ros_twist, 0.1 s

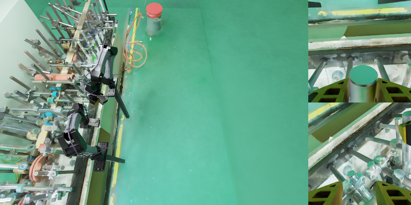R 81 -86 976, 24 56 -79, 35 71 61, 31. L 107 80 937, 2 2 -100, 4 100 2, 24. Camera -406 389 2034, 1 -42 -91, -100 -2 0

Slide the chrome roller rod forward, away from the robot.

right_twist: {linear: {x: 0.000, y: 0.000, z: 0.000}, angular: {x: 0.00, y: 0.00, z: 0.00}}
right_gripper: {position: 0.030}
left_twist: {linear: {x: 0.005, y: -0.004, z: 0.000}, angular: {x: 0.00, y: 0.00, z: 0.00}}
left_gripper: {position: 0.000}
